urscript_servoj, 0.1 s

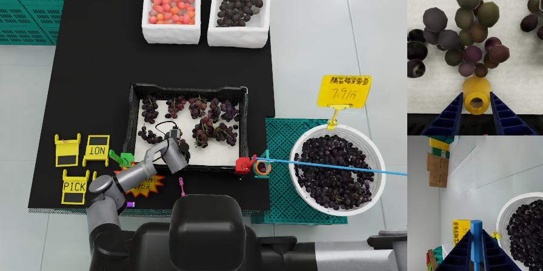R joints -9 -115 85 -68 -82 -47 45, 258 -790 342, 76 -42 -49, -54 1 -84, 17. L joints -46 29 -52 -88 33 81 30, 396 95 48, 26 0 -96, 0 -100 0, 41. Camera 79 -8 1394, 29 -1 -96, 1 -100 2
servoj([-0.1583, -2.0021, 1.4772, -1.1919, -1.4395, -0.8246, 0.7799]) # right
rq_move(213) # right
servoj([-0.7987, 0.5053, -0.9159, -1.5386, 0.5839, 1.4144, 0.5301]) # left
rq_move(154) # left

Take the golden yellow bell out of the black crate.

rq_move(255) # right
servoj([-0.7967, 0.5054, -0.9170, -1.5445, 0.5831, 1.4184, 0.5275]) # left
rq_move(195) # left
